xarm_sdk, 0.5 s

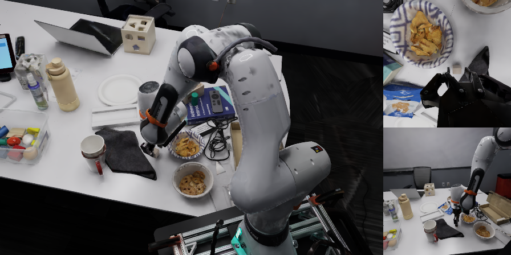R 490 213 36, 0 0 -100, -65 76 0, 50. Camera -365 333 1159, 62 -20 -76, -29 -96 1
arm.set_servo_cartesian([489.8, 212.9, 36.2, -179.8, 0.0, -139.5])
arm.set_gripper_position(489)

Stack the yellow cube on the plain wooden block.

arm.set_servo_cartesian([520.5, 182.0, 117.8, -179.9, -0.1, -139.5])
arm.set_gripper_position(485)
